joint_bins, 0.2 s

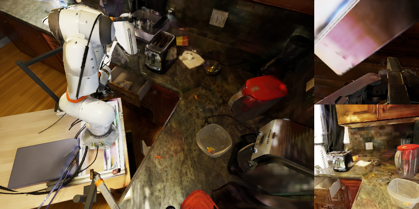R joints 57 22 24 -153 -77 151 108, 46 331 79, 30 -6 -95, -68 68 -26, 0. Camera 229 -403 1067, 11 51 -85, 98 -21 0

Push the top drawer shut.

126 128 125 130 129 129 123 1
